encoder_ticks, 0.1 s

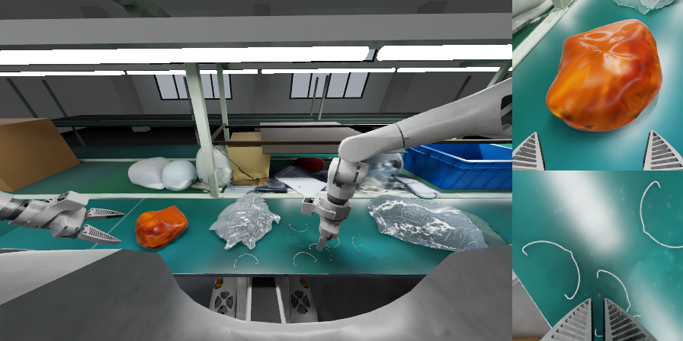R joints 33 -54 -137 -126 104 -61 -13, 95 -223 43, -1 0 -100, 85 -53 -1, 11. L joints 120 79 -31 -61 -27 -14 -76, 146 582 98, 41 -41 -82, -85 -50 -18, 119. Base. Camera -245 25 580, 87 0 -49, 0 -100 -1
2420,1438,488,619,3235,1359,1899,11,3415,2945,1697,1359,1740,1885,1182,119,0,0,2048

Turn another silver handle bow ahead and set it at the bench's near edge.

2430,1401,468,634,3281,1363,1854,11,3415,2945,1697,1359,1740,1885,1182,119,0,0,2048
